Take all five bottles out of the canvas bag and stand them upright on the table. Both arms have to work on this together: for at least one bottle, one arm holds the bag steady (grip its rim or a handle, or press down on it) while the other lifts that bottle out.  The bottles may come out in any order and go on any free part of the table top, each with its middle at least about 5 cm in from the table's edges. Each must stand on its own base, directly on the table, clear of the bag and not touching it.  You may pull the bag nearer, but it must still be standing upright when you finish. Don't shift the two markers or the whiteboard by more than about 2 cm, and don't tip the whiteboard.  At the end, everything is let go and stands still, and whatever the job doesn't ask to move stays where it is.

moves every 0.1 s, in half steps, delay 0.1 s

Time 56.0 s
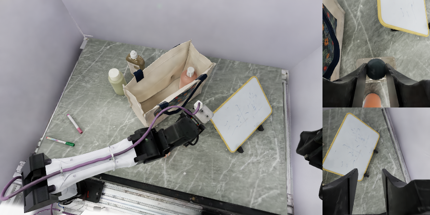C569 R595612273540547579590498456043 L528661293565557551562500421033

L492508500
L491508498
L491508498
L491506498
L491508498
L491508498
L492506500
L492506500
L493508497
L494506499
L494506499
L494506499499500502522
L494506499499500502522
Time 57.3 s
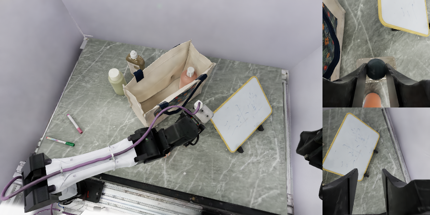C569 R595612273540547579590498456043 L527661293564557551562500422033

L494506499499500502521
L506496499
L509496496501504496500
L508496498
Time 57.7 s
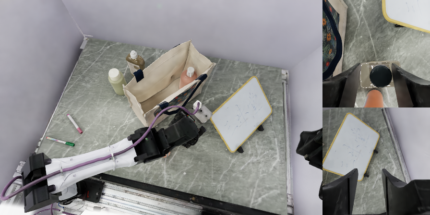C569 R595612273540547579590498456043 L525662293562560552563501423054

L508496498
L491486490495504505500
L475476483492504516500
L481426488493506512500
L492376494495508505500
L514342525502510489500
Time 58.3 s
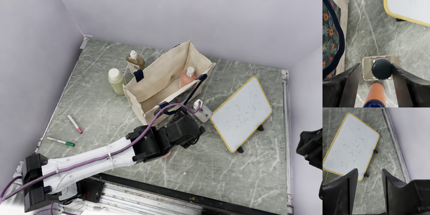C569 R595612273540547579590498456043 L523658292558565549563503422054

L525336554506510480500
L527372596508510480500
L531410624508510480500
L531448647510512481506
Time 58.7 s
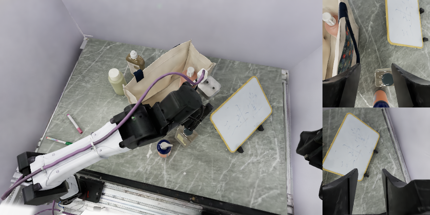C569 R595612273540547579590498456043 L526633304565555553563500422054

L529466656512514481506
L525474648516516480505
L525470642519518477500
L524468620523518476500
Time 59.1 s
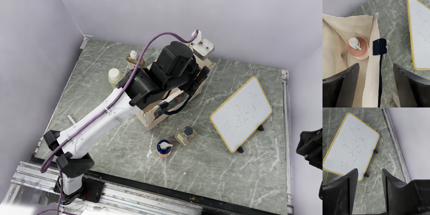C569 R595612273540547579590498456043 L526634333566551555565499424060

L526464603525518476500
L524464575522516478500
L524460556520514479500
L525452527518512481500
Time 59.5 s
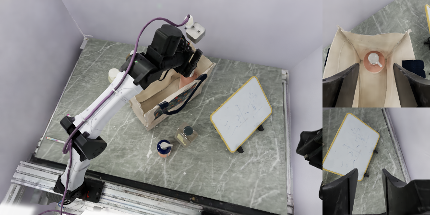C569 R595612273540547579590498456043 L525638349569546556564499423060

L525448509517512484500
L526444498515512484500
L526446496515510484500
L524446496513510485500
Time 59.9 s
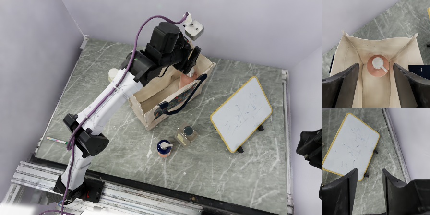C569 R595612273540547579590498456043 L525638353570544556562500422060

L522450497513508487500
L519456495512508489500
L516468496508506492500
L508482498505504495500
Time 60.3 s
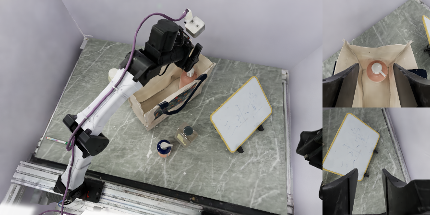C569 R595612273540547579590498456043 L527633354574538556560500420060

L504494499
L500504500
L500508498
L498510499
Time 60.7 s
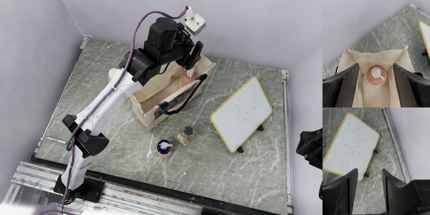C569 R595612273540547579590498456043 L528631354576534556559501419060

L498510499
L498510499
L498510499
L498510499
L498508499
L496504499
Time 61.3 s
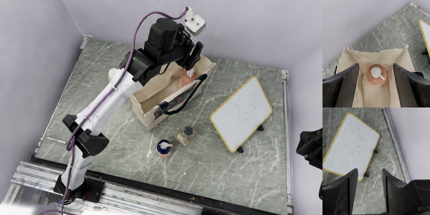C569 R595612273540547579590498456043 L528632354575535555559501419060

hold
hold
L498488499
L498486499
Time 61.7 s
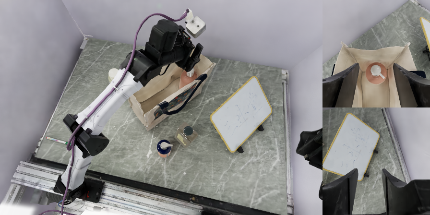C569 R595612273540547579590498456043 L528634354575537555559500419060

L498486499
L498486499
L486518518497480503500
L476550537492462508500
L487592548488452509500
L507624548486448510500
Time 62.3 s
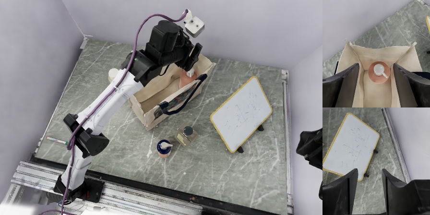C569 R595612273540547579590498456043 L527635355572538558563501422060

L539658524482464512500
L562684500479480517500
L550652494482490512500
L529600501489492507500
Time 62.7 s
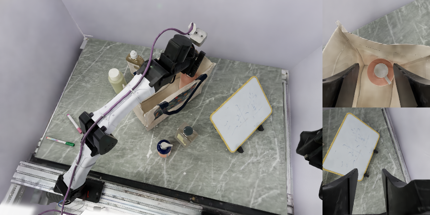C569 R595612273540547579590498456043 L530655358558548566575502434060

L509556510494492501500
L501544512496492501500
L499542513496494501500
L499544513494494501500
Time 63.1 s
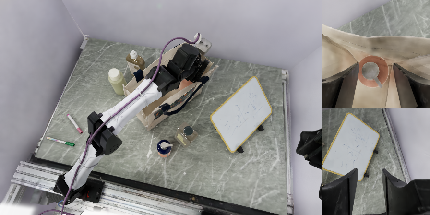C569 R595612273540547579590498456043 L533661356556551565575502434060

L498542511494494501500
L500536510496494501500
L498536511496494501500
L498536511496494501500
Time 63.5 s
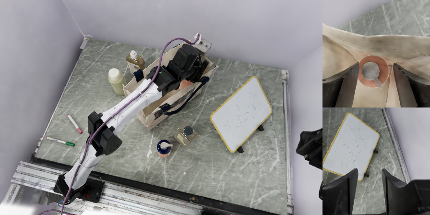C569 R595612273540547579590498456043 L533662356556551565575502434060

L500536508494496501500
L499534506494496501500
L499526504
L498506500
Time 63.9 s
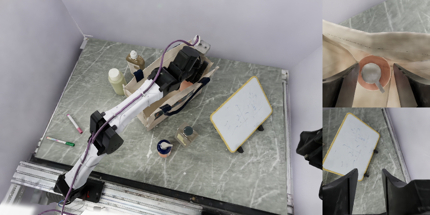C569 R595612273540547579590498456043 L533667358554553566577501436060

L501488498
L501484496
L501484496
L501484498
L501484498
L501486498
L501486498
L501486498
L500486498
L500486498
L500488498
L500488498
L500488498
L500488500
L500488500
L500488500502502500460
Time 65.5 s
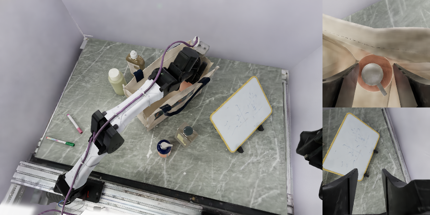C569 R595612273540547579590498456043 L533668358553553565577500437060

L500488500502502500460
L500490500502502500460
L502490500501502498469
L501490498501500498470
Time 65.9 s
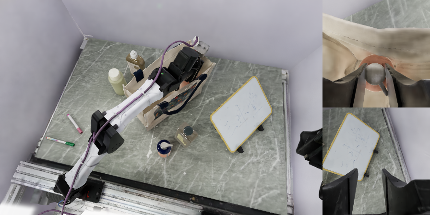C569 R595612273540547579590498456043 L533668358553553566578501437032

L501492498501502498470
L513448511513500487490
L524406523525500474490
L513368513525500474490
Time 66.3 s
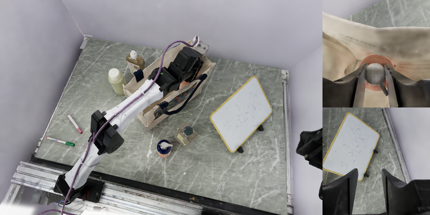C569 R595612273540547579590498456043 L532668358553554566578501437032

L499332504525498474490
L482276494532500472490
L469224483540500468490
L459190473549504466490
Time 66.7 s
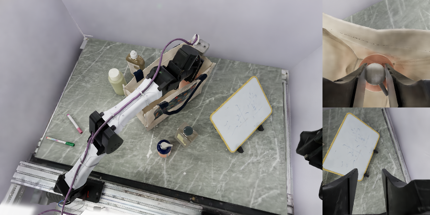C569 R595612273540547579590498456043 L531662356554553565577501436032

L450182464556508468490
L463182476564508456490
L478198487568504447472
L507246513568502439472
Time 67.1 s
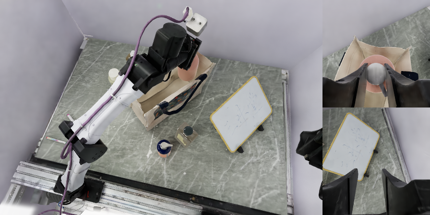C569 R595612273540547579590498456043 L524622350562534571575503434029

L528278530568502432472
L539300528573504433490
L542300521579506434490
L554326504580510446490
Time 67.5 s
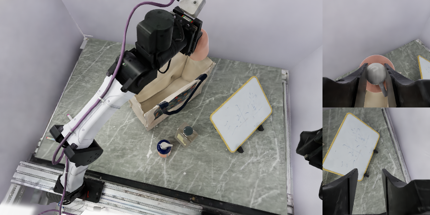C569 R595612273540547579590498456043 L526600351567506574574502433029

L563358487577514459490
L577398434553526473490
L595420381533540484490
L592436343514548490490
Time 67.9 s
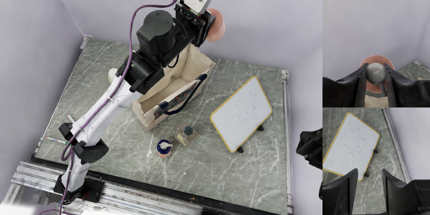C569 R595612273540547579590498456043 L533590350571485569570509429029

L579446323501554498490
L547462326488548503490
L511464337481538507490
L486466347477530506490
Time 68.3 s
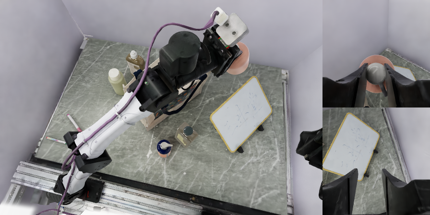C569 R595612273540547579590498456043 L549597325588499548548508413029

L476470356474522504490
L482488362474518504490
L493512368475516506490
L512538376481516507490
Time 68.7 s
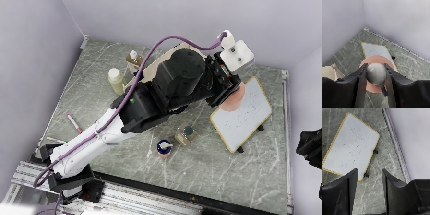C569 R595612273540547579590498456043 L545601302592519535536498407029

L525558387485512508490
L537572413497508505490
L548574435508504500490
L558578458517502494490
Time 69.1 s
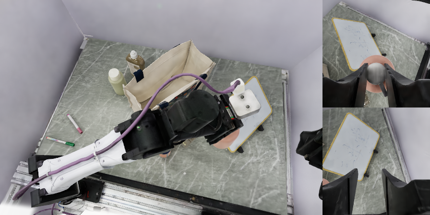C569 R595612273540547579590498456043 L546618281590538522526492404029

L567574472523502486490
L563562487522500480490
L559550498521500475490
L552534510516498472490
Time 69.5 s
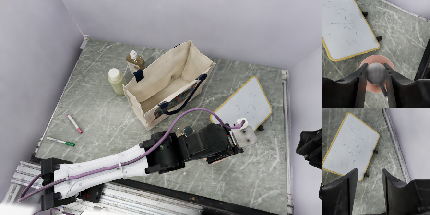C569 R595612273540547579590498456043 L549641272585549518523496403029

L546524520515496470490
L542512521514496472490
L540506519512496474490
L539498517511496477490
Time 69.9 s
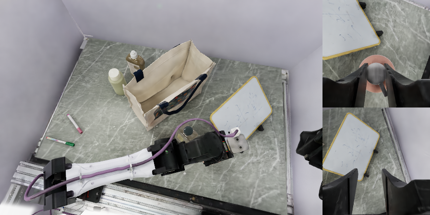C569 R595612273540547579590498456043 L550656271585550519522498403029

L537498518511496477490
L535502516510496481490
L530508515509498486490
L526518512506498492490
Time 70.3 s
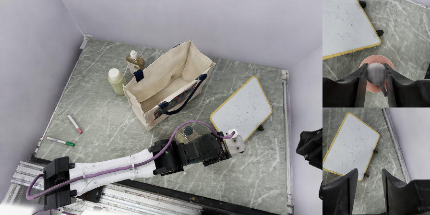C569 R595612273540547579590498456043 L550659272585549519523498403029

L521530511505498497490
L514550509505498503490
L508570508503498512490
L510562508502498510490
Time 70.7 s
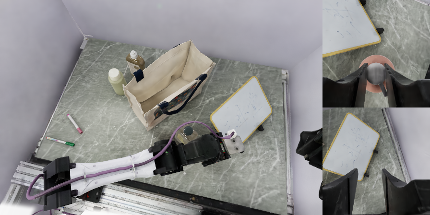C569 R595612273540547579590498456043 L550661271584550519523499403029

L512550509503498505490
L517534510
L521520511505498495490
L524516513507498494490
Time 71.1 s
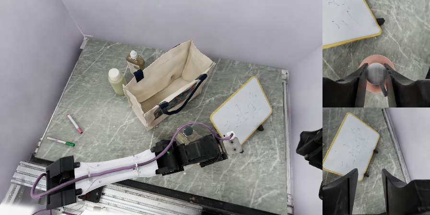C569 R595612273540547579590498456043 L548666271581555518523498403029

L524516513507498494490
L524514513507498494490
L521504509506498492490
L516500507504498493490
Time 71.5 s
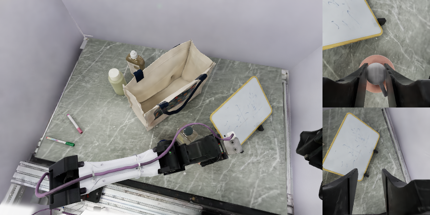C569 R595612273540547579590498456043 L549668272581555519523500403029

L509500504
L504500501
hold
hold
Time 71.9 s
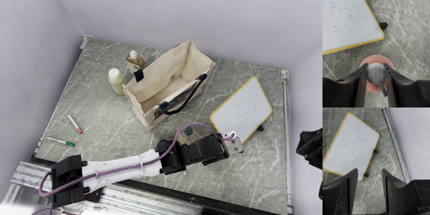C569 R595612273540547579590498456043 L551668273583553521524501403029

hold
L499500496498502500532
L500500498498502500532
L500500498498502500530
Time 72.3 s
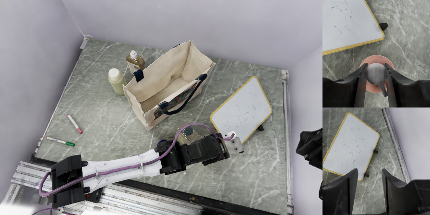C569 R595612273540547579590498456043 L552667273583551521524501403044

L490512494497502507500
L486518495496500511500
L485520495496500511500
L485518495496500511500
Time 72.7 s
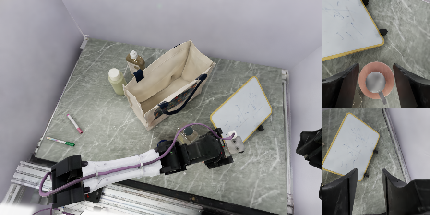C569 R595612273540547579590498456043 L553666273585549521524501403060

L473508492494500520500
L463492490494500526500
L459436493495498522500
L461384499495496514500
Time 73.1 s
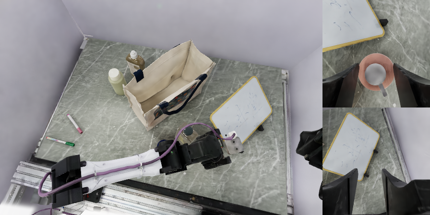C569 R595612273540547579590498456043 L549667273580557520524501403060

L435354513496492507500
L408338526495486503500
L371354537495480503500
L352374552493474506500
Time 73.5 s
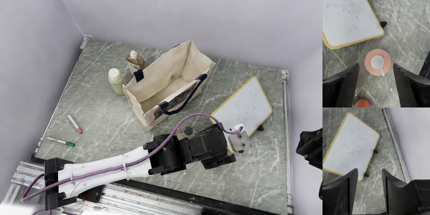C569 R595612273540547579590498456043 L543647273578559521525501403060

L339404559492468508500
L337424557490466509500
L334438554491466506500
L333444552493464504500
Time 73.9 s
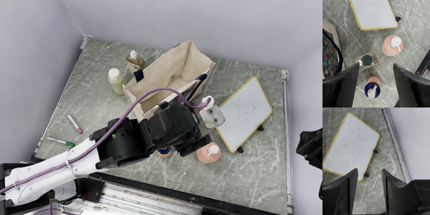C569 R595612273540547579590498456043 L521628282575559530538500407060

L329452551496462501500
L329464549496460501500
L331476548498458500500
L335478549498458500500
